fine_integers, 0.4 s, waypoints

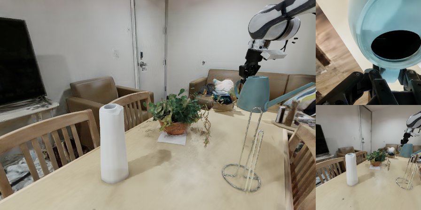R 729 -373 283, 18 -5 -98, 19 98 -1, 26. Camera 353 495 458, 75 -56 -35, -60 -80 0
72944,-37332,28334,2796,29436,-431,2637

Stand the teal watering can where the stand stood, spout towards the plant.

69160,-31876,43044,-2840,29599,228,0
